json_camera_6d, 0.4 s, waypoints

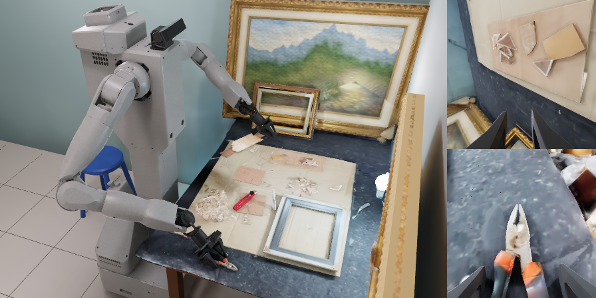R -16 441 1644, 67 74 -3, -55 46 -69, 66. L 268 -75 2216, 71 70 7, -56 51 66, 23. Camera 1301, 0 -83 -56
{"right": {"position": [-0.016, 0.441, 1.644], "rotation": [0.501, -0.482, -0.718, -0.549, 0.465, -0.695], "gripper": 0.066}, "left": {"position": [0.268, -0.075, 2.216], "rotation": [-0.421, 0.507, -0.752, -0.562, 0.505, 0.655], "gripper": 0.023}}

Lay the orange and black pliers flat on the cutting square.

{"right": {"position": [-0.014, 0.440, 1.646], "rotation": [0.499, -0.480, -0.721, -0.543, 0.475, -0.693], "gripper": 0.030}, "left": {"position": [0.268, -0.075, 2.216], "rotation": [-0.421, 0.507, -0.752, -0.562, 0.504, 0.656], "gripper": 0.024}}
